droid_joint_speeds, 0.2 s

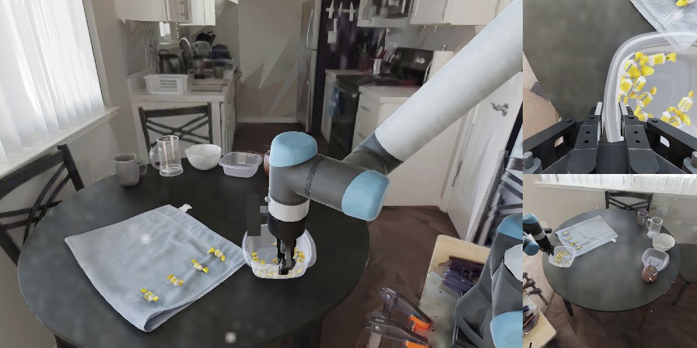R joints -179 -84 138 -149 -98 -36, 400 106 99, 10 -13 -99, 59 -79 17, 16. Camera 143 575 551, 51 -76 -41, -83 -56 1

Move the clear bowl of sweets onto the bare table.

[0.02, -0.02, 0.03, -0.01, 0.00, 0.02, 1.00]
